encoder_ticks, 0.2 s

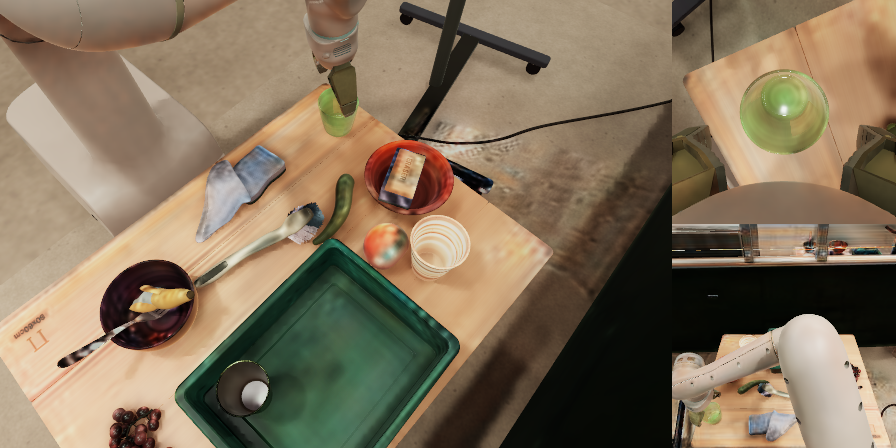R joints 22 48 64 91 -47 65 32, 429 290 104, 3 8 -100, 91 -41 0, 147. Camera 833 -151 719, -31 34 -89, 74 67 0
2299,2595,2780,3081,1510,2783,2415,147

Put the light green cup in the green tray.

2307,2618,2771,3081,1487,2770,2426,148
